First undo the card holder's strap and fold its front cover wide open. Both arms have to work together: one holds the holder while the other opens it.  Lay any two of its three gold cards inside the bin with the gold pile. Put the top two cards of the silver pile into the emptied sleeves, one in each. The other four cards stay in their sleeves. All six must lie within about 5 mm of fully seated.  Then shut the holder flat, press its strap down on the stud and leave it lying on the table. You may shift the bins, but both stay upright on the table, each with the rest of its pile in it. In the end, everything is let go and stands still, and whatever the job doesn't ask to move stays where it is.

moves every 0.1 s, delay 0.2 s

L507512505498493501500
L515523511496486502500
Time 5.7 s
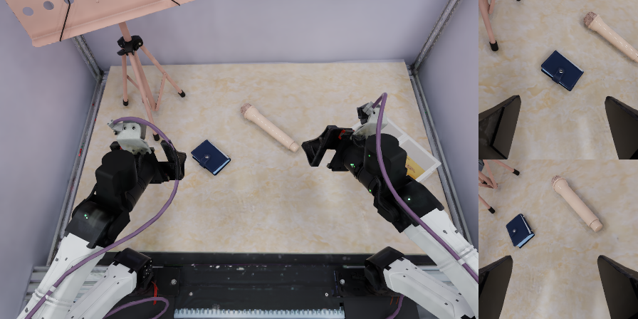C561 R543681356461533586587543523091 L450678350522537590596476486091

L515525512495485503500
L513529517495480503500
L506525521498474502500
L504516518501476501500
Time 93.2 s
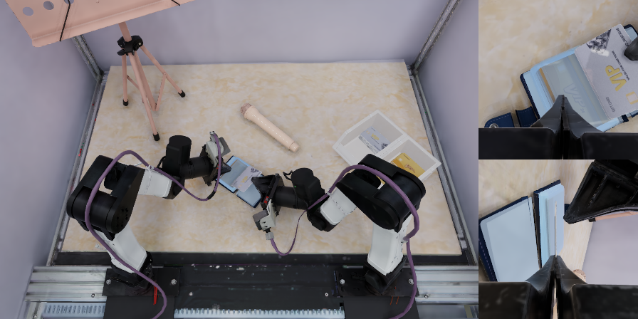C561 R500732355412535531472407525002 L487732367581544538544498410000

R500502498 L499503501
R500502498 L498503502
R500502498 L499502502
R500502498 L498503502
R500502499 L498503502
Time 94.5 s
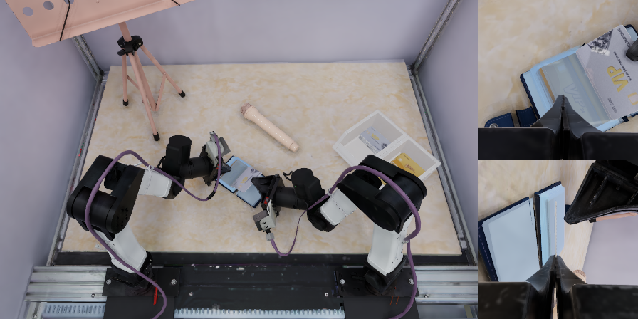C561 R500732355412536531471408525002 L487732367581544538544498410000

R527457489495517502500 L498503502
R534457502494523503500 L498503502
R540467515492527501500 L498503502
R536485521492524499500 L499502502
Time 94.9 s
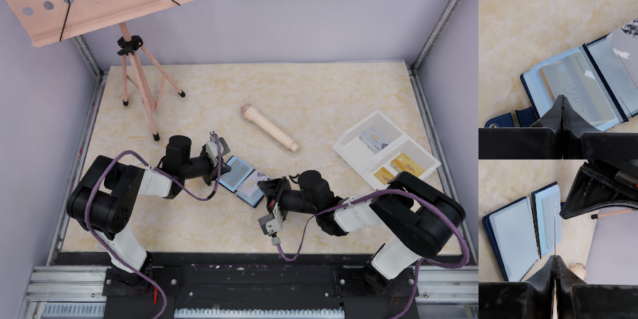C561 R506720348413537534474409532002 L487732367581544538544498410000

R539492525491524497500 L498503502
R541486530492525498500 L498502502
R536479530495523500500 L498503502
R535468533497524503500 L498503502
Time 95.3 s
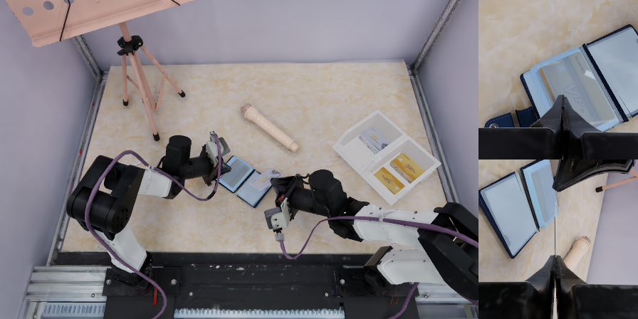C561 R517720350422546543477415547002 L487732367581544538544498410000

R536467533497524503500 L499503502
R533471530497522502500 L499503502
R536468531498523502500 L499502501
R538468531497524501500 L498502502
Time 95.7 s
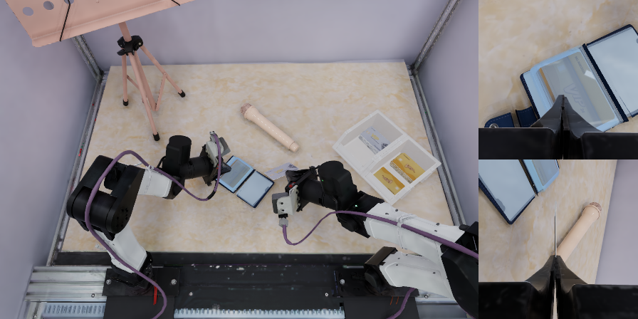C561 R527715356432550554486419557002 L487732367581544538544498410000

R535471529498522501500 L498503502
R538469531499523501500 L498503502
R540471530498524501500 L498503502
R537472528499521502500 L498502502
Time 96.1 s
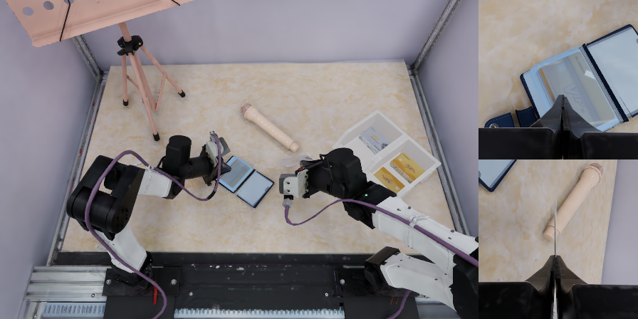C561 R536710360442555560495424565002 L487732367581544538544498410000

R539470530500523502500 L498503502
R542472531499524501500 L499503501
R534475527500521501500 L499503501
R536476529499523500500 L498503502
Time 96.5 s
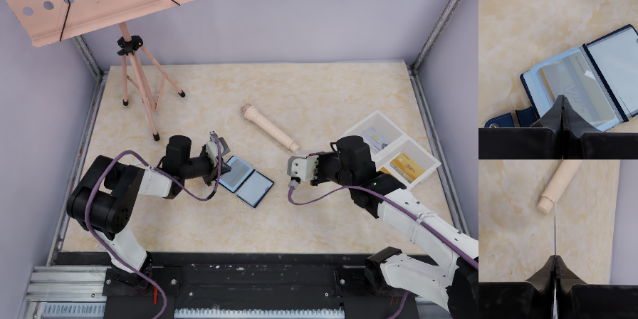C561 R547707365453560565507429570002 L487732367581544538544498410000

R537479527498524500500 L498503502
R543479531497528500500 L498503502
R548479533497531500500 L499502502
R549481532497531499500 L498503502
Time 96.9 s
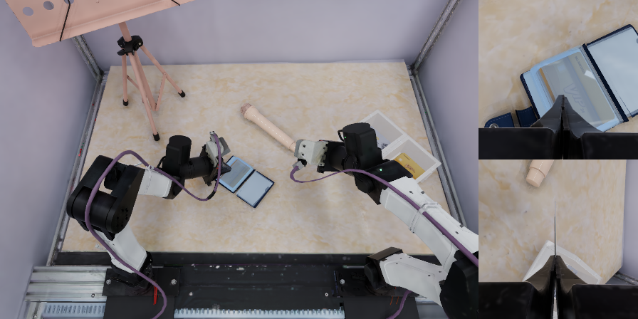C561 R556705370467566567520436574002 L487732367581544538544498410000

R550483531496531499500 L498502502
R550485530496531498500 L498503502
R551485530496531498500 L498503502
R551486529497531498500 L498503502
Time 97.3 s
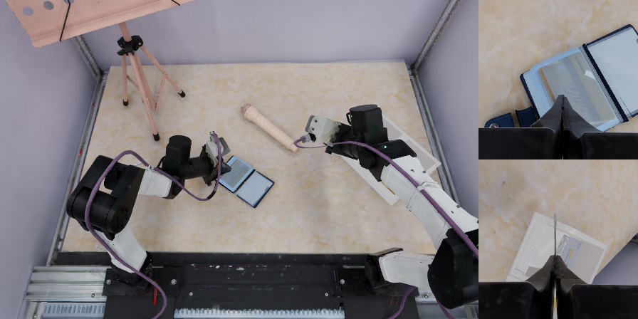C561 R569705376484574565538444573002 L487732367581544538544498410000

R552487528497531498500 L498503502
R552487527497531497500 L499503502
R552487527496531497500 L499502501
R550495527497527496500 L499503501
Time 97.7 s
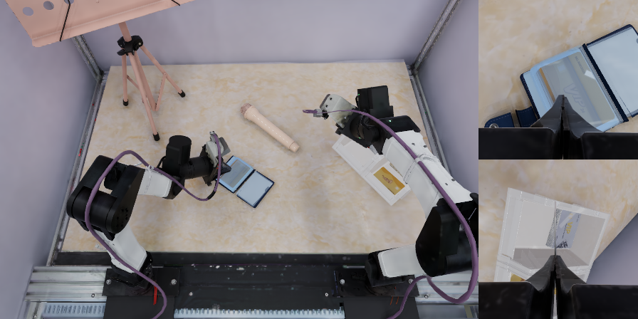C561 R581705381501581558556451567002 L487732367581544538544498410000

R548503525499523496500 L498503502
R542514522501517496500 L498502502
R535517521504511496500 L498503502
R529513523507507496500 L498503502
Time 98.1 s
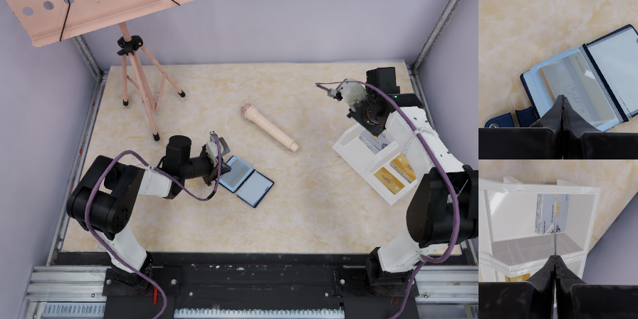C561 R592709385513587548568457559002 L487732367581544538544498410000

R523505524509505496500 L498502502
R521504524509504496500 L498503502
R520506523508503496500 L498503502
R520506522508503496500 L498503502
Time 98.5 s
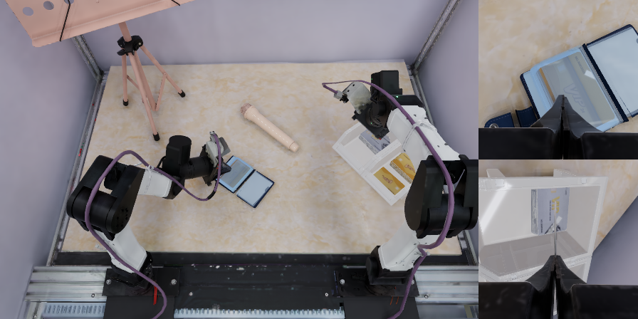C561 R596714386515587547571458557002 L487732367581544538544498410000

R519505522508502496500 L499502502
R519503521508502495500 L499503501
R518502521508502495500 L499503501
R518502521508502495500 L498503502
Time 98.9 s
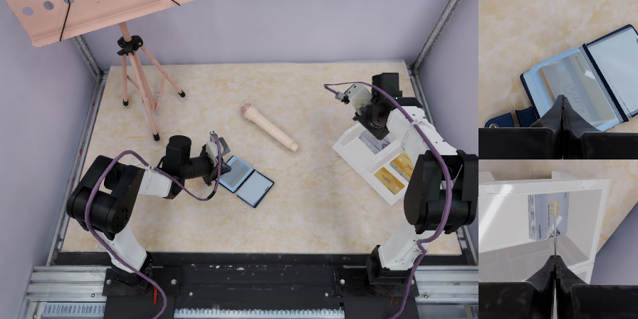C561 R598718388515587547572458556002 L487732367581544538544498410000

R518502521508502495500 L498503502
R518500520508501496500 L498503502
R517497519508501496500 L498502502
R516494518508501496500 L498503502
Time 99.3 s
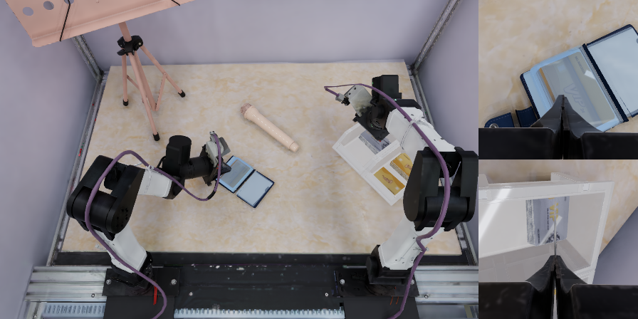C561 R599721389515587546572458556002 L487732367581544538544498410000

R515494517508502495500 L498502502
R514494517508502495500 L498502502
R514494517508502496500 L498503502
R513494516507502496500 L498503502
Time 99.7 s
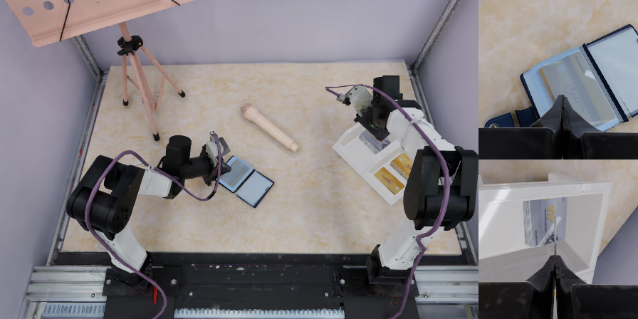C561 R599721389515587547571457555002 L487732367581544538544498410000

R510494513506501496500 L499503501
R506494510505501497500 L499503501
R503494507504500498500 L499503502
R501496503 L498502502
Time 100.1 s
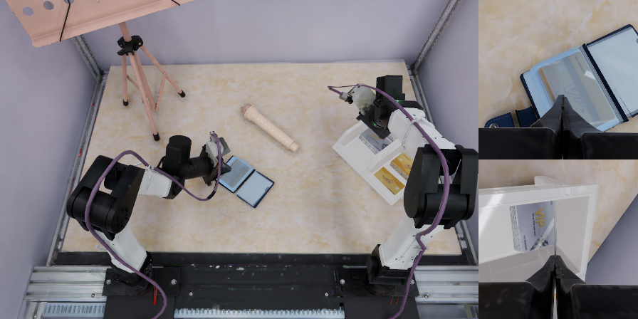C561 R602721392518584551571453553002 L487732367581544538544498410000

L498503502
L498503502
R499500498 L498503502
R499500498 L498502502
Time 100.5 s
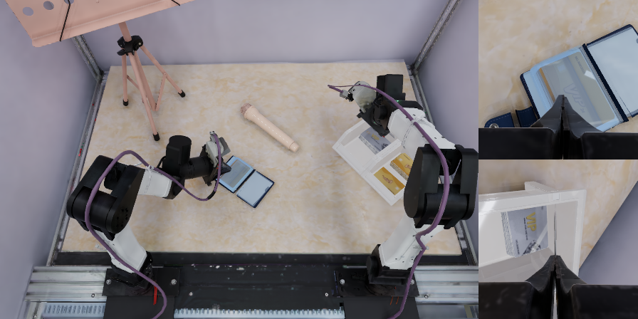C561 R603720394519583553570451551002 L487732367581544538544498410000

R499500498 L498502502
L498503502
L498502502
L499503501
L499503502
L498503502
L498502502
R501505499 L498502502
R502510499 L499503501
R503513500 L498503502
R503512503 L498502502
R503511505 L498503502
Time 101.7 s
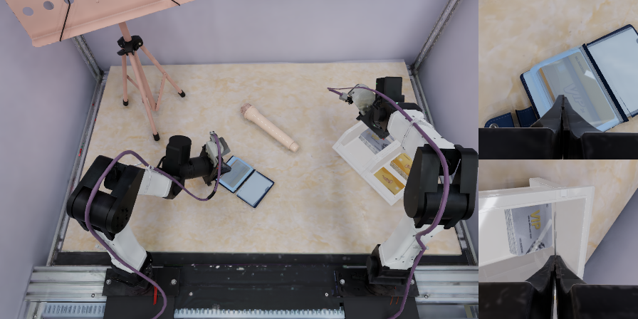C561 R603723392519584551570452553002 L487732367581544538544498410000

R503511506501499501500 L499503502
R502511505 L499503502
R502512505 L498503502
R501515504 L498503502
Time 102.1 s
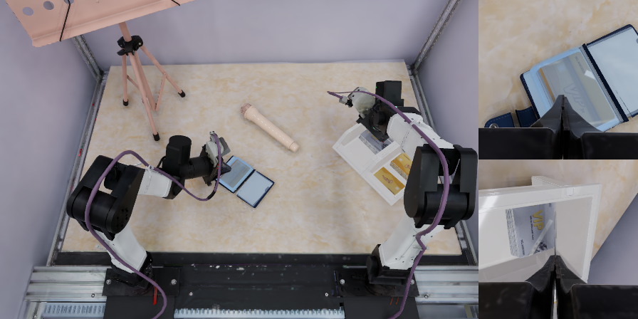C561 R604724392520583552570451552002 L487732367581544538544498410000

R500516503 L498502502
R500514503 L499502502
R500510504 L498503502
R500508504500499501520 L498503502
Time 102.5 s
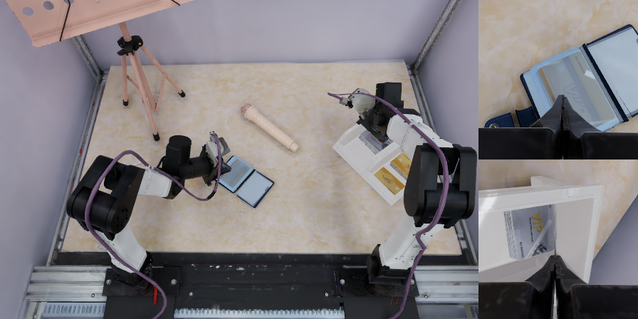C561 R604726392520583552570451552002 L487732367581544538544498410000

R500508504500499501520 L498503502
R500508503500500501517 L499503501
R499505502 L499502502
R499503500 L498503502
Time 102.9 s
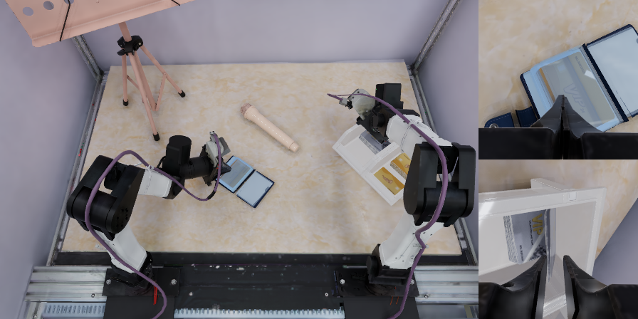C561 R604727393519583553570451552020 L487732367581544538544498410000

L498503502
L498502502
L499502502
L498503502
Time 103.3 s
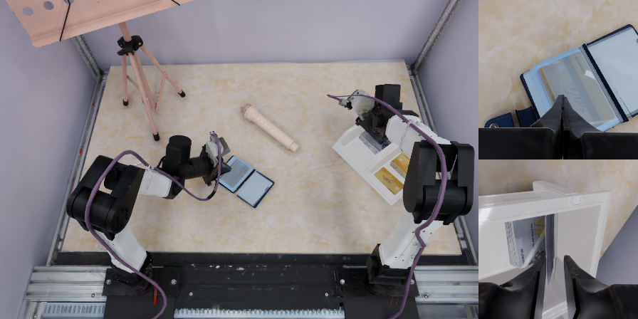C561 R604728393519583553570451552020 L487732367581544538544498410000

L498503502
L498502502
L499503502
L499502502
L498502502
L498503502
L498503502
L499502502
L498503502
L498502502
L498503502
R495498496 L499502502
R490497493 L499503501
R489496493 L499502502
R489492494501500500507 L498502502
R488490496501500500507 L498503502
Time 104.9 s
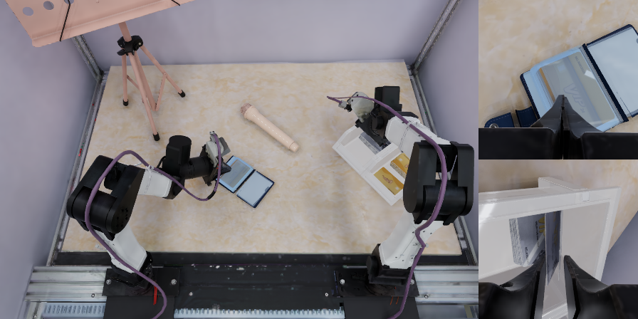C561 R603730391519584551570452553020 L487732367581544538544498410000

R488492494501500500505 L498503502
R490494493 L498503502
R491495491496499506515 L498503502
R493493492492499513515 L498503502
